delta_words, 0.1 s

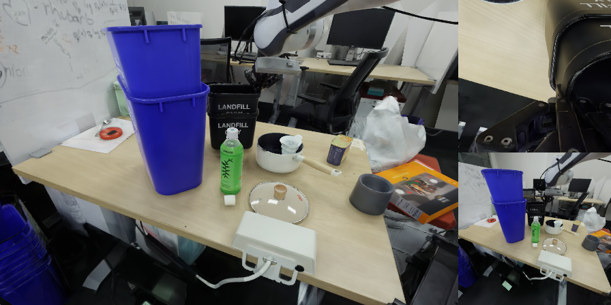R 111 247 819, -12 92 36, -99 -8 -11, 4. Camera 469, 1 53 85, 100 -3 0

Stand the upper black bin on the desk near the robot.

R left 3 up 34 away 5 tipright 1 close 4
